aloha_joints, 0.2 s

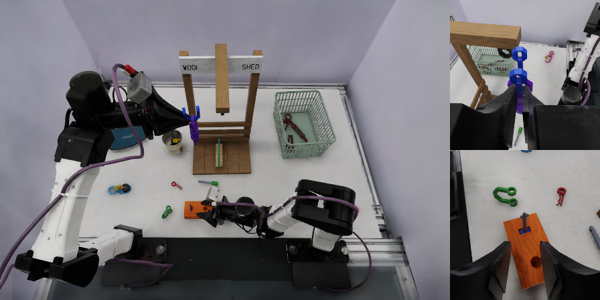R joints 71 100 23 65 0 0, 128 84 70, 30 93 -22, 95 -31 0, 34. L joints -12 65 87 -28 67 6, 213 103 461, 18 -98 -4, -98 -18 0, 6. Camera -165 14 956, 51 -1 -86, 0 -100 1
[-0.216, 1.130, 1.510, -0.484, 1.174, 0.096, 0.07, 1.244, 1.746, 0.397, 1.130, -0.007, -0.007, 0.42]

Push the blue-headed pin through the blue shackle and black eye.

[-0.216, 1.130, 1.510, -0.484, 1.174, 0.096, 0.00, 1.246, 1.767, 0.427, 1.115, -0.005, -0.008, 0.32]
